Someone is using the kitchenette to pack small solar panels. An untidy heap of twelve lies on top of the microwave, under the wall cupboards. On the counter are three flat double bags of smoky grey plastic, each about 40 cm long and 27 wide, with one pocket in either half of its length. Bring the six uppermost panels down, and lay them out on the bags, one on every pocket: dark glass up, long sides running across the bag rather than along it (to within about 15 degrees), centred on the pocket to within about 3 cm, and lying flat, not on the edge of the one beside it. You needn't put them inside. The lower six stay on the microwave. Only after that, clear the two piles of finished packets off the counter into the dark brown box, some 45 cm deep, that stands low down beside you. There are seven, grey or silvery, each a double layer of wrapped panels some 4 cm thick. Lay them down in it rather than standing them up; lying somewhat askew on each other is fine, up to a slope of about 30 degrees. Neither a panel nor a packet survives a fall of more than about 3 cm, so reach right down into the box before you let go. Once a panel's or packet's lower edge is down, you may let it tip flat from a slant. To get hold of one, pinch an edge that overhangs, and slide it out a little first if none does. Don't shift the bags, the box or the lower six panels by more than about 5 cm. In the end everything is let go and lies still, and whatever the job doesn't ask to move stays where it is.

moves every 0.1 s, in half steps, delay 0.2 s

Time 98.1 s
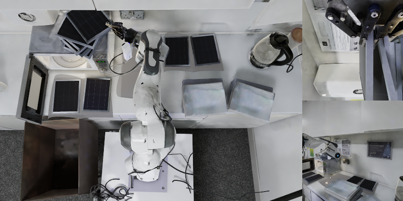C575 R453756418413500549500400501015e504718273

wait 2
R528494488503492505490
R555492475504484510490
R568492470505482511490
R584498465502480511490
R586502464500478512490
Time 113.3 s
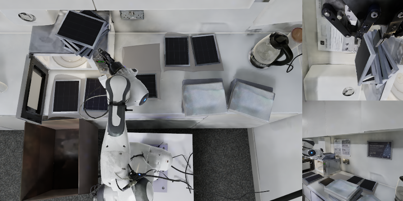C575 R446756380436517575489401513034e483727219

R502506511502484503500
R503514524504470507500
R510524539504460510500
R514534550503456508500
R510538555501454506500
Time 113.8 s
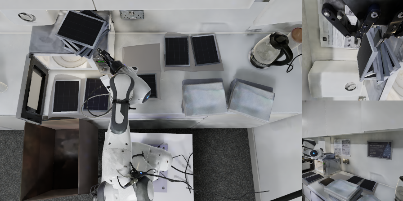C575 R445756381430513570491401509034e484726222

R504536556501454506500
R499536555503452508500
R496536554503450508500
R495536553503450508500
R495538553501448506500
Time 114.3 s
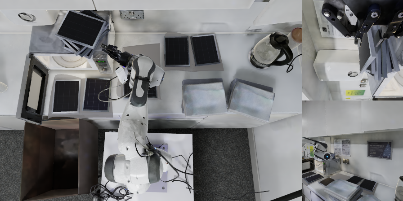C575 R448760389412505548496400503034e492718245

R481540549501452506500
R466542547500458504500
R447534535498470501500
R432524523499480498500
R422514511497486495500
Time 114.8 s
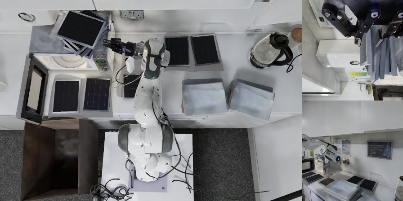C575 R447765398403498524502400499034e503718271

R420510500497490492500
R432510500497494492500
R443512502497496492500
R459514502496498493500
R472516503494500494500
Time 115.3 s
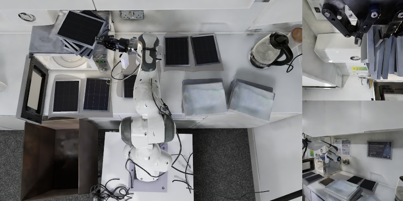C575 R437765400402496517503400498034e505720279

R478516502494500494500
R479516501494500494500
R479514501494500494500
R479514501494500494500
R483512499495498496467
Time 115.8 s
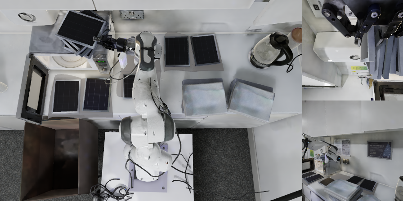C575 R436766401402497517503400498034e504720279

R487508498495498496467
R494504499496498498470
R502502499496500498480
R502500499499500498486
R502500499499500498486
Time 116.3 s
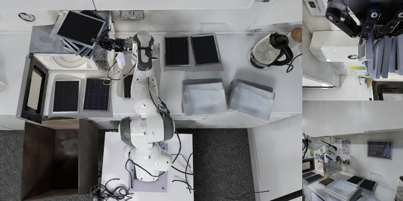C575 R433767401401499517501400499015e504720279

R502500499499500498486
hold
hold
hold
hold
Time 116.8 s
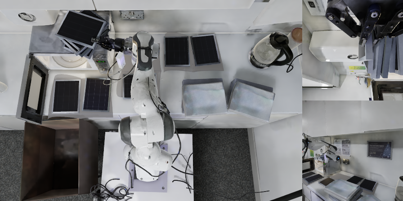C575 R433767401401499517501400500015e504720279

R502490499
R502478499
R510458496
R517438494
R517442494
R515452493
R507464493505500504490
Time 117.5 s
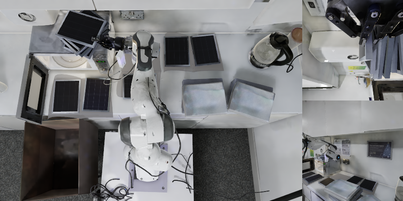C575 R434765401401501517499400502015e504720278

R503472493505498504490
R503476493503498505490
R501480494503498505490
R501484494503498505490
R501488497
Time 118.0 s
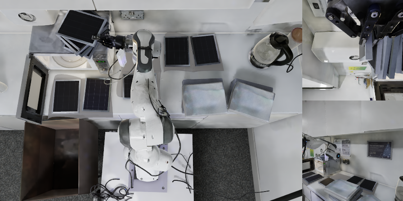C575 R435761401402502517498400501015e503719276

R500494500
R498496501
hold
hold
hold
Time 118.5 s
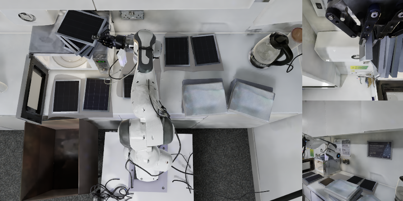C575 R435759400401500517500400500015e503719276

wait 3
R501504502
R501504502
R501504502
R501504502
hold
hold
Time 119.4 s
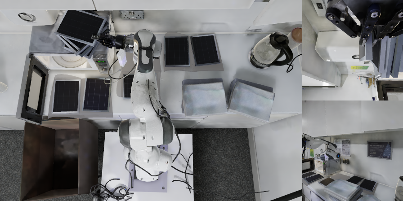C575 R435759400401499517501400500015e503719276

hold
hold
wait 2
R528496492502500503490
R557494486506500506490
R568492481507500507490
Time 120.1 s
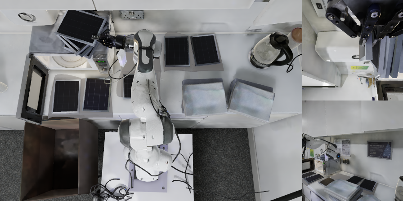C575 R435759400401499517501400500015e503719276

R582492477509502506490
R588492471509502506490
R575492470508500505490
R578492466507500503490
R579494465507500503490
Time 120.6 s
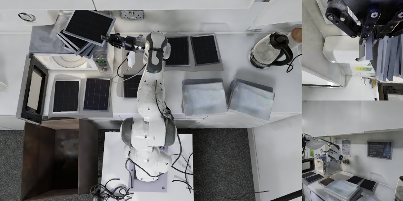C575 R449758399402493517506400495015e506719276

R571498466
R575502465505500497490
R578504463505500497490
R570504464
R575506465502500496490
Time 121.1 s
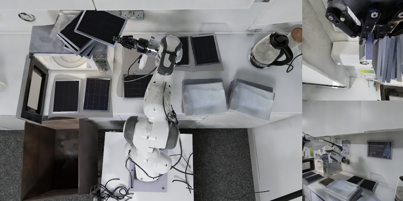C575 R464756397403488519510401490015e508719275

R579508468
R569508471500500493490
R574512475497500492490
R579516479496500490490
R568516481495498489490
